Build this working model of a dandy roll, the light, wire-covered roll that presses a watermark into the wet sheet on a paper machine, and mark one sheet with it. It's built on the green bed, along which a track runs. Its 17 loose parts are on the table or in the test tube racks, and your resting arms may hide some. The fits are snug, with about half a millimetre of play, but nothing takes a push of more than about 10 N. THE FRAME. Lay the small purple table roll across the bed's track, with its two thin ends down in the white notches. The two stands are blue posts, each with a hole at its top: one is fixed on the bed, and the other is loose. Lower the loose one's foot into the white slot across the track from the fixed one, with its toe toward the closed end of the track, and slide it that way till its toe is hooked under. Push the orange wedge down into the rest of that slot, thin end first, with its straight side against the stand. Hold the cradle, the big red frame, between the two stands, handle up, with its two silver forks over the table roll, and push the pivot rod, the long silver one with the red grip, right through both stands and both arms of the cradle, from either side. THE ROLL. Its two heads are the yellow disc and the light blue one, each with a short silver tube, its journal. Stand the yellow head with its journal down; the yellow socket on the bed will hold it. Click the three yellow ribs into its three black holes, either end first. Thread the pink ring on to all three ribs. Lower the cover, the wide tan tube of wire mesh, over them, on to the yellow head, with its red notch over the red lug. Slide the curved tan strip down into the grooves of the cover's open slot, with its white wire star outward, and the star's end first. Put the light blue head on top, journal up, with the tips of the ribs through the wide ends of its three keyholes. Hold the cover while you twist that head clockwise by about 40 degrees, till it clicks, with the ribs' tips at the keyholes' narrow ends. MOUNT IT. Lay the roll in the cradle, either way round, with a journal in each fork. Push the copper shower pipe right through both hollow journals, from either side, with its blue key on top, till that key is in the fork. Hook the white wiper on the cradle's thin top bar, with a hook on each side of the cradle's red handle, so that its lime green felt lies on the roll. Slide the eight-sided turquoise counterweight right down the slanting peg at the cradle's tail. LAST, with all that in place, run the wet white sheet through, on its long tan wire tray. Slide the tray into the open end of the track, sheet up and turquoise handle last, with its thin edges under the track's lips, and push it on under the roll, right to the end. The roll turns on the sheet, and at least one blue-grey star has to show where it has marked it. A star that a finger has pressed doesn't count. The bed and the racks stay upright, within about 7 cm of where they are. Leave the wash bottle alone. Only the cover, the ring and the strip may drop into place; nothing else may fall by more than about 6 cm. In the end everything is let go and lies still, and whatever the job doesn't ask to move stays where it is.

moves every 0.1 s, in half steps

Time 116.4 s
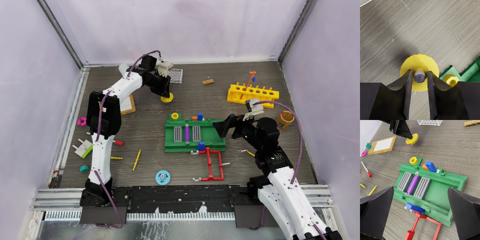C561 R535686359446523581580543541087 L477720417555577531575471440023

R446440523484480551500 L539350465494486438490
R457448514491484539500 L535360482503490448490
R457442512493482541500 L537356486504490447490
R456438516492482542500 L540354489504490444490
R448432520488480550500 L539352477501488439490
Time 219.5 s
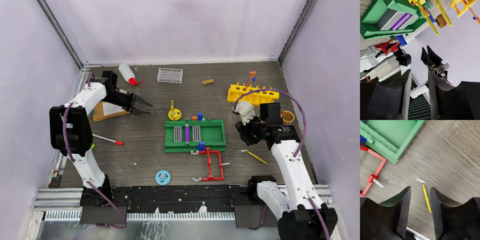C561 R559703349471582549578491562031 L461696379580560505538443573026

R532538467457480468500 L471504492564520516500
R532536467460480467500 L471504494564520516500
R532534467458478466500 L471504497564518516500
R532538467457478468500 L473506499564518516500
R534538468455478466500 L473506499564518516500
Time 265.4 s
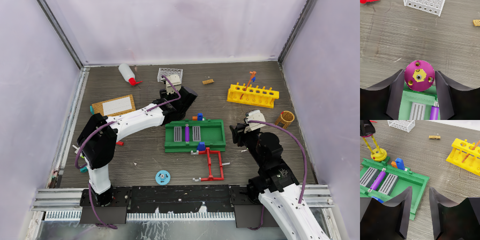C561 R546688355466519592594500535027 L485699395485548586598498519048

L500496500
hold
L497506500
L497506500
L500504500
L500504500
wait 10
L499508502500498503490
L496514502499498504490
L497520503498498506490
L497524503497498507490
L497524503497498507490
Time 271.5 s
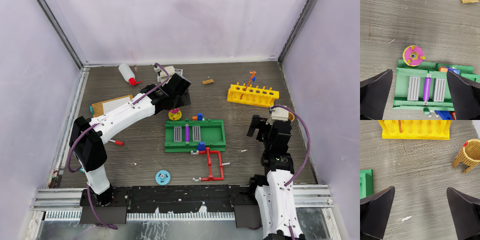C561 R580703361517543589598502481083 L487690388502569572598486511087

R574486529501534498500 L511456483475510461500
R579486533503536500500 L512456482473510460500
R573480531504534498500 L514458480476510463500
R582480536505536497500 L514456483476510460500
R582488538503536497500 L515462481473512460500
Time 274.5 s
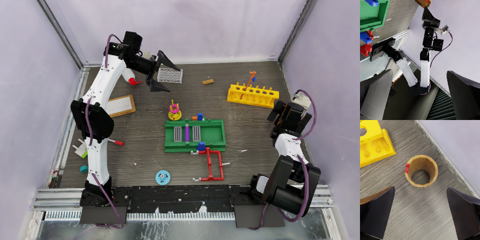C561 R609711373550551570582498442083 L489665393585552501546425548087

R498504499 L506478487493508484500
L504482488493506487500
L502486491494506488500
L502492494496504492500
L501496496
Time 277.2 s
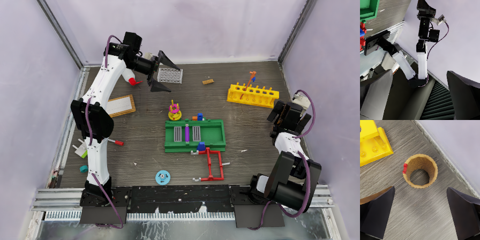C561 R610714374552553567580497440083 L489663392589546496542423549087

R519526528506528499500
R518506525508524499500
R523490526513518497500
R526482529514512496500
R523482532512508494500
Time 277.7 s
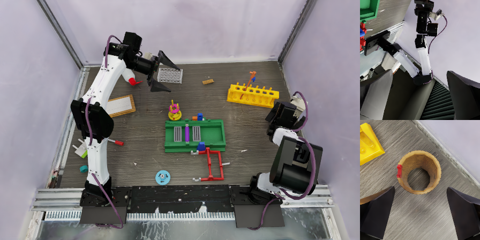C561 R612721376557555561574497433083 L489663392589546497542423549087

R521480528512506494500
R520478526511504496500
R521478528512504494500
R521482528509504495500
R523488526508504496500
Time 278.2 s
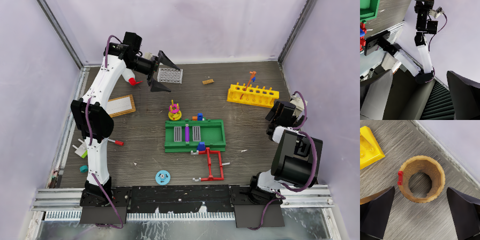C561 R613723378558554561573498432083 L489663392589546497542423549087

R521482525508504496500
R520476524509502495500
R515474520509502495500
R513474519509502495500
R513476516508502496500
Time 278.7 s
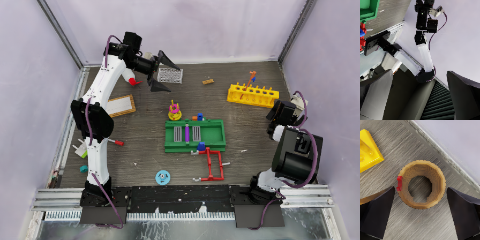C561 R614723379559553561573498432083 L489663392589546497542423549087

R511478514507502498500
R511480512505502497500
R507486508
R502494504
hold
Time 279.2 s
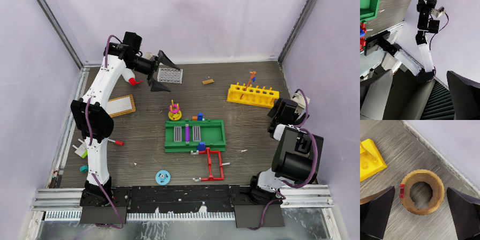C561 R615721381560550562573499431083 L489663392589546497542423549087

R501500498500500500462
R501500498500500500462
R500500500500500500472
R498502499500500500487
R498500499500500500487
R498502499500500500487
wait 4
R500478500505500497490 L520508501
R501456498512500494490 L538518500
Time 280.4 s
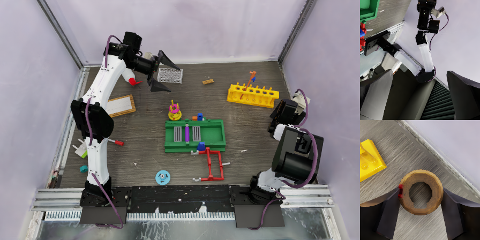C561 R615721381560550562572499431060 L489663392589546497542423548087

R480434499517498501490 L547524499
R460414498522498508490 L549528496
R450422498520498514490 L543520494
R432438499518498522490 L529508496
R420454500519498528490 L518502497
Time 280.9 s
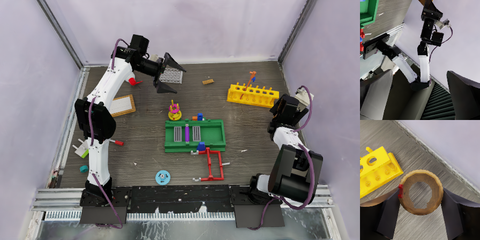C561 R609707382558543569573511432060 L495666393589546497542423549087

R422464498517498529490 L511502496
R419460496520498532490 L511502493
R419458496524500535490 L510502490
R426462496520500532490 L510502490
R422460498522500533490 L510500490
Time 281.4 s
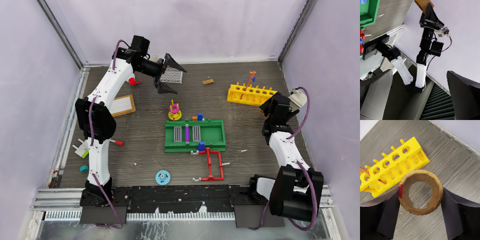C561 R594700382548543576571531437060 L496668393588547497542424550087

R419460499524500535490 L508492491
R427464498522502530490 L502488494
R423458499523502532490 L498488496
R424458498525502533490 L497488497
R433464497522502530490 L497488497
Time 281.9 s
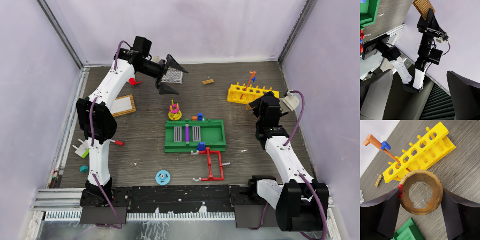C561 R579695383539540583566551445060 L497668392588547496542424550087

R428458496523502532490 L497488497
R426458496525504533490 L497490497
R433464497522504530490 L498494499
R430462497523504532490
R433460497524506535490
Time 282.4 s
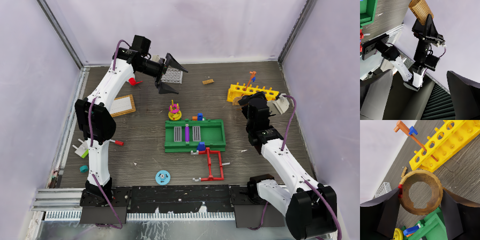C561 R564689383531535588557568453060 L497667392589546497542423549087

R440462498523506532490
R434456498526504534490
R433452503529506534490
R439452502529506531490
R433454503529504534490
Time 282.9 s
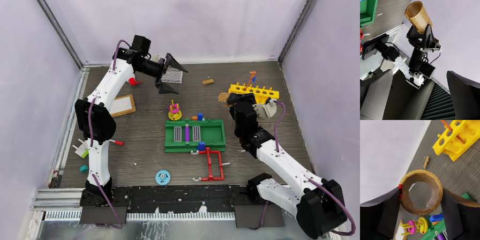C561 R550684382524528593544582464060 L497667392589546497542423549087

R434456505528506535490
R441462503526506531490
R435462504525504533490
R432456504528506535490
R441460503526506531490
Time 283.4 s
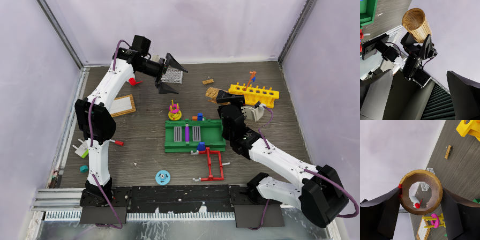C561 R536679383519519596530592476060 L497667392589546497542423549087

R435458504528504533490
R441452503528504535490
R441450503526504534490
R458458502521504528490
R466458504520504524490
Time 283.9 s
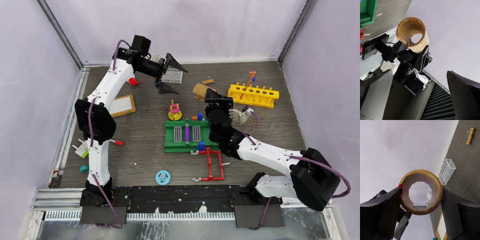C561 R525676383517510598516598487060 L497667392589546497542423549087

R472460503518504522490
R469466500515502520490
R467470499513500519490
R472472500511498514490
R474474500510498513490
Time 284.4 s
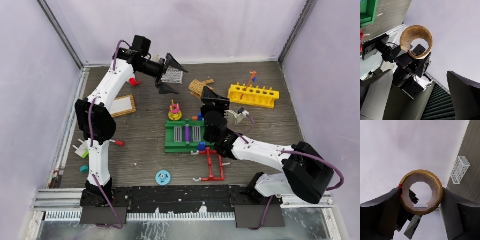C561 R520672384518504598508600494060 L497667392589546497542423549087

R474476500508498512490
R473478499508498512490
R473482499507498511490
R480486499507498508490
R486488499505498507490
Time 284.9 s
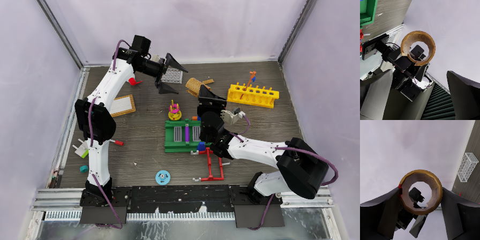C561 R517670384518501598503600498060 L497667392589546497542423549087

R488488498503498505490
R490490497
R488494498
R488496498
R488496498
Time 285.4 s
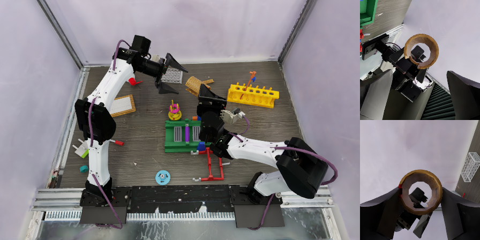C561 R517669384519500598501600500060 L497667392589546497542423549087

R491500498
R493502499
R497504500
R499504502
R500504500
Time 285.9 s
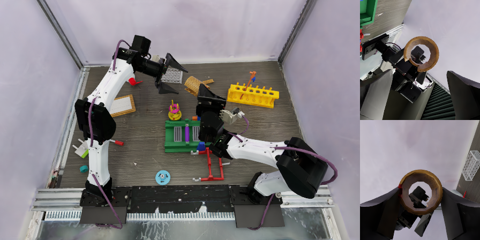C561 R516669384518500598500600500060 L497667392589546497542423549087

hold
hold
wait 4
L507506501497500500500
L514512501494502501500
L522516502493502499500
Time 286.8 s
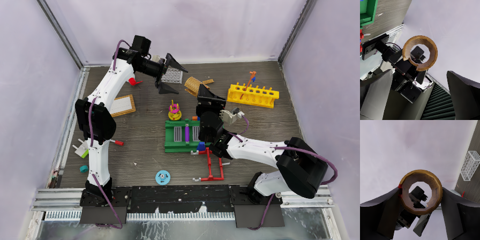C561 R516669384518501598501600499060 L497667392588547497542424549087

L527520501490502500500
L534516496493502499500
L538508495
L537506496
L530506498
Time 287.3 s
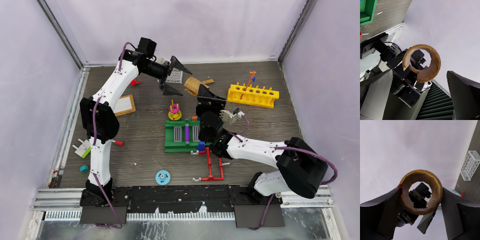C561 R516669383518501598501600499060 L501670392588546494542425551087

L524512502
L523516500
L526520500
L527522499
L527520499
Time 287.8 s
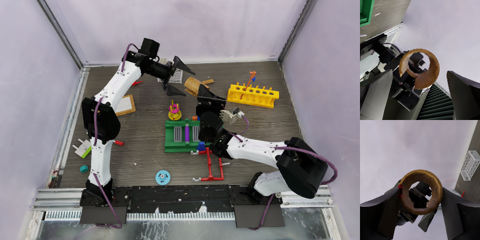C561 R516669383518501598501600499060 L504670392589546495542425551087

L521518499
L514516501
L510514500
L510514500
L508512499
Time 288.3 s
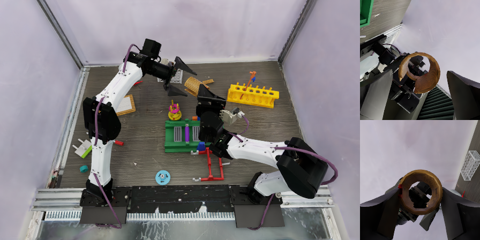C561 R516669383518501598501600499060 L505671392589546495542425551087

L508512499
L508512499
L507508498
L504504498
hold
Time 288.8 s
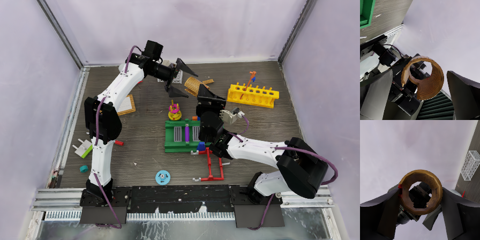C561 R516669383518501598501600499060 L507673392588546494542426552087

hold
hold
hold
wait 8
L500498500500500500460
L500498500500500500460
